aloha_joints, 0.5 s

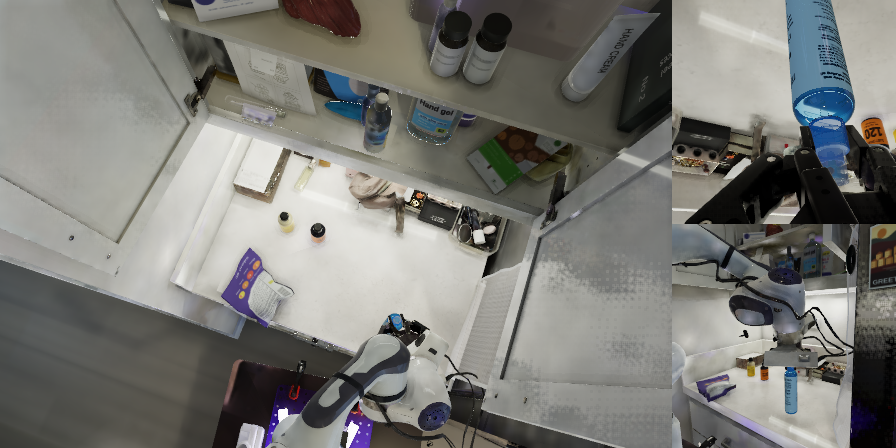R joints -51 -40 19 -165 64 132 -99, 377 -142 191, 59 21 -78, -34 94 0, 27. Camera 224 -11 1433, 29 6 -95, 19 -98 0
[-0.894, -0.703, 0.325, -2.877, 1.110, 2.307, -1.720, 0.31]

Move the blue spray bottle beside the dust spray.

[-0.896, -0.709, 0.314, -2.860, 1.112, 2.285, -1.717, 0.00]
